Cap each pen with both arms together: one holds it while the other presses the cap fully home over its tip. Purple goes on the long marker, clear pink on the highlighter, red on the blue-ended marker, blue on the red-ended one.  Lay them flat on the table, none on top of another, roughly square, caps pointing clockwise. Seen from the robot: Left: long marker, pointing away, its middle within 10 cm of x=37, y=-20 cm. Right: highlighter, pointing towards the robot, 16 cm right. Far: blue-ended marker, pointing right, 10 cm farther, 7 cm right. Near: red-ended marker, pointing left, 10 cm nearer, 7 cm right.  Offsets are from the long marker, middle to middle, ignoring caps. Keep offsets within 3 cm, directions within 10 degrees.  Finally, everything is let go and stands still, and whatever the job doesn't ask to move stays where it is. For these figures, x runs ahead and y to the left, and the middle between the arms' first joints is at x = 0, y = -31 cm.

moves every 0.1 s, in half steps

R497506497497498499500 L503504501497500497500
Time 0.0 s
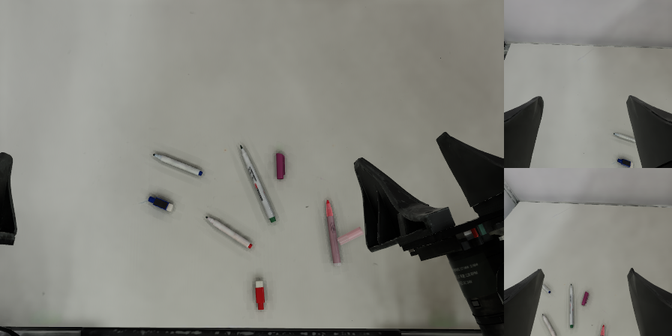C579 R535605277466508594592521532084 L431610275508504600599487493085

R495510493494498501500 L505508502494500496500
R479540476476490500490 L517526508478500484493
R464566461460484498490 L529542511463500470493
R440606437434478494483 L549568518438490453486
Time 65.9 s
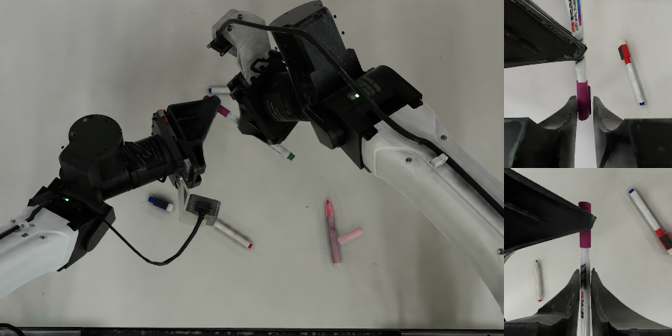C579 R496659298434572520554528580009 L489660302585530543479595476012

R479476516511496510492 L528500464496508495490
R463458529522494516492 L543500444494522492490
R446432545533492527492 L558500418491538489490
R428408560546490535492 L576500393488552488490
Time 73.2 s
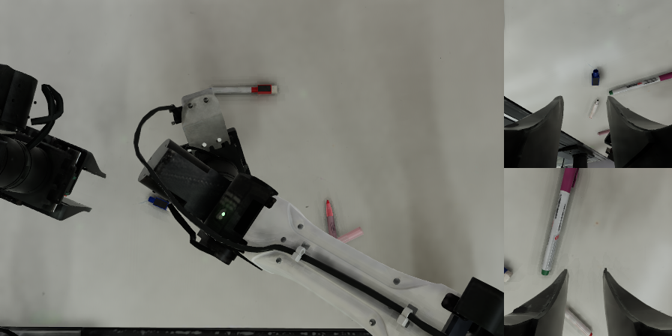C579 R489676280483583554592494539036 L444663274505600503537495593041

R485440369507376521511 L487502490491500510500
R481448382510382522505 L490502491494500507500
R470462421510412522500 L493502494
R463474451509436520500 L497500497
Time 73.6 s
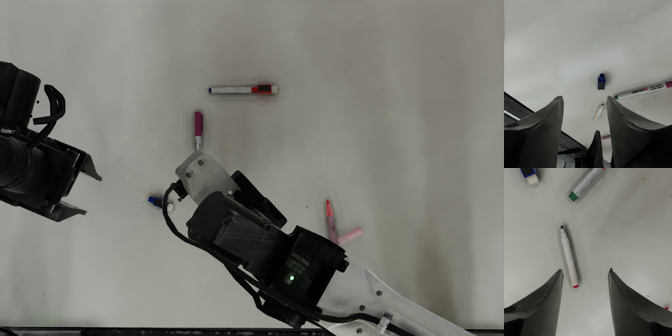C579 R493674265459581541566496575043 L442663273501600500537500593041

R457480477506460519500
R462484484505472515500
R466478486503478516500
R468476488502482514500
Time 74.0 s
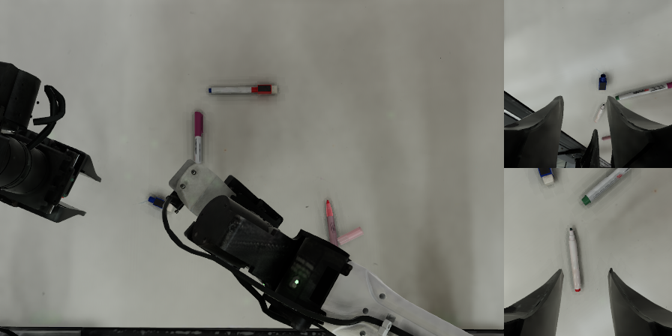C579 R491674264453579539560496580043 L442663272500600500537500593041

R472478486501482513500
R474478485500484511500
R474478485498484512500
R477478486498486512500
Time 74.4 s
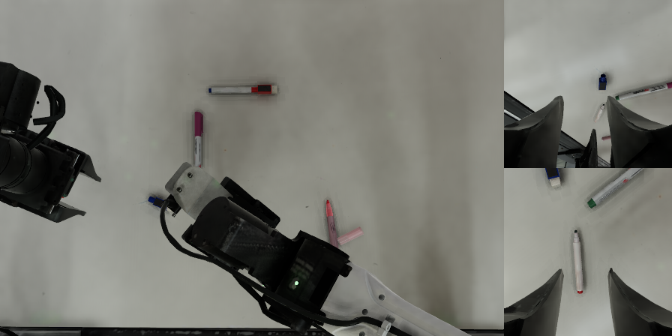C579 R490674263451579537557497582043 L442663272500600500537500593041

R483480490500490509500
R489482496501496506500
R493486499
R498492501
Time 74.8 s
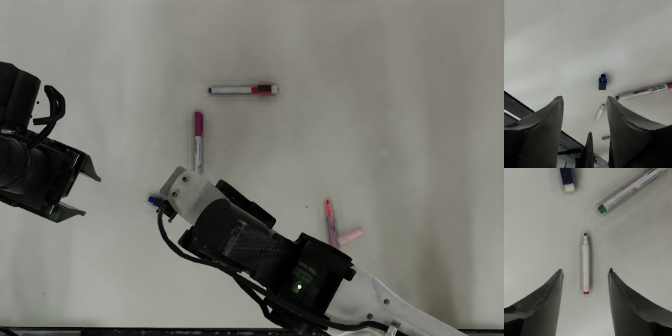C579 R488672262447577535554499584043 L442663272500600500537500593041

hold
hold
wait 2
R501508502500500500487
R500520500500500500487
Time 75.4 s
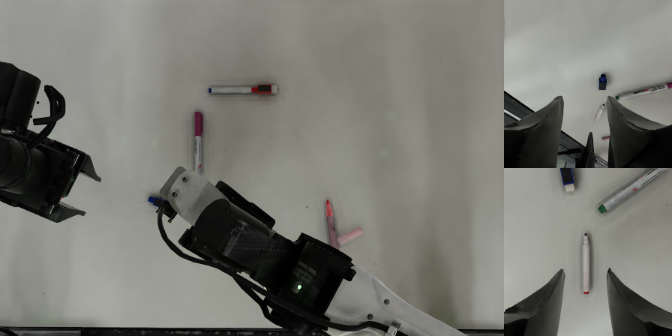C579 R488672262447577535554499584040 L442663272500600500537500593041

R500536500500500500484
R502554499500500500493
R507568495498500496495
R507576495
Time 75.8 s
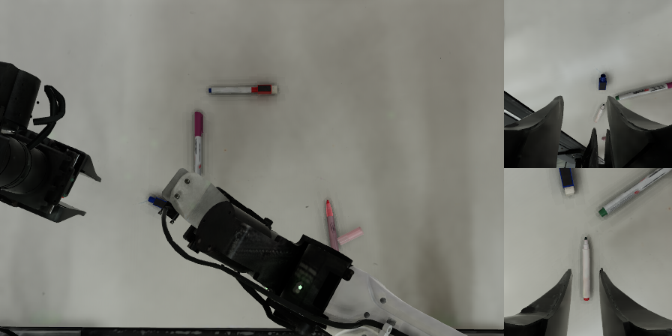C579 R487675262445575536554499584024 L442663272500600500537500593041

R506574498
R504568498
R504560498
R506554498
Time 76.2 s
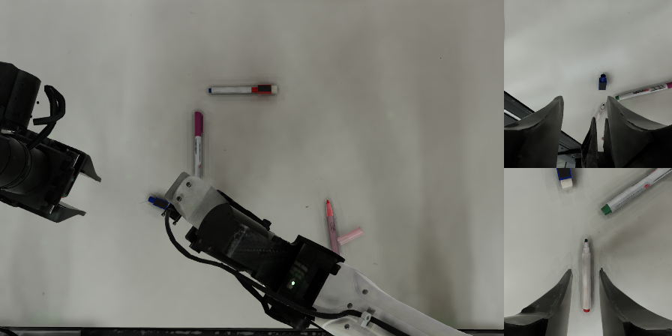C579 R487681262445576536554499584024 L442663272500600500537500593042

R507544497
R509538496
R509534496
R511534495496502495500
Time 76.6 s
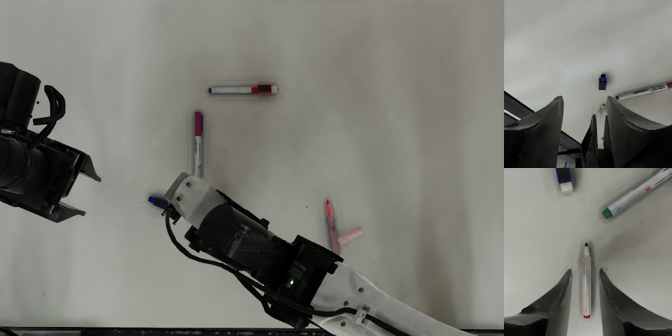C579 R486682263444575536554499584024 L442663272500600500537500593042

R513536494495502493500
R515536494495502493500
R514534492495502493500
R511520495
